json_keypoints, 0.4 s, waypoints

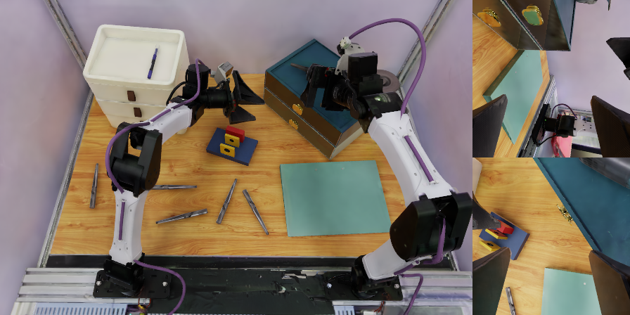R 434 -189 274, 77 29 -56, 15 -95 -28, 85. L 468 -25 184, 21 -95 -22, -10 -25 96, 85. Camera -158 15 971, 50 2 -86, 1 -100 -1
{"right": {"points": [341.2, -223.9, 342.2, 425.7, -139.0, 289.1, 442.0, -239.0, 259.9]}, "left": {"points": [442.7, 89.1, 210.8, 462.7, -38.3, 234.6, 473.6, -11.9, 133.1]}}

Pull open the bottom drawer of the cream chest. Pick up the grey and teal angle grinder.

{"right": {"points": [356.1, -227.3, 353.2, 431.9, -144.0, 286.3, 456.8, -245.3, 271.3]}, "left": {"points": [402.1, 98.5, 235.0, 430.7, -23.2, 233.0, 441.0, 0.3, 168.1]}}
